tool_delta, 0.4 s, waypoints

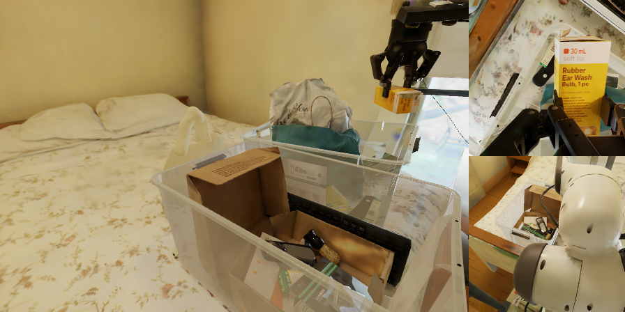R 400 91 580, 6 100 2, -99 6 14, 41. Camera 449, -1 41 91, 100 2 0

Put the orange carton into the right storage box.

R417460636507502534499
